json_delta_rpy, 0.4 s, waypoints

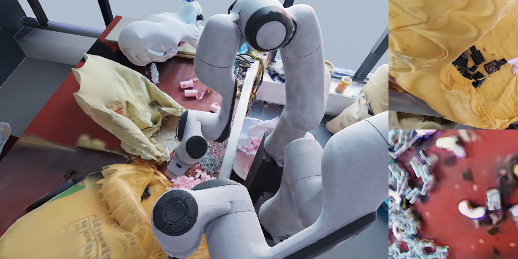R 400 -12 21, 27 -30 -91, 38 91 -19, 11. L 298 361 312, 0 -1 -100, 2 -100 1, 78. Camera 248 471 1002, 11 -53 -84, -98 -20 0

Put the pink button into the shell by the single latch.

{"right": {"position": {"x": -26.8, "y": -56.5, "z": 26.8}, "rotation": {"roll": -2.7, "pitch": 17.5, "yaw": 13.1}, "grip": 0.08}, "left": {"rotation": {"roll": 0.1, "pitch": 0.0, "yaw": -0.1}}}
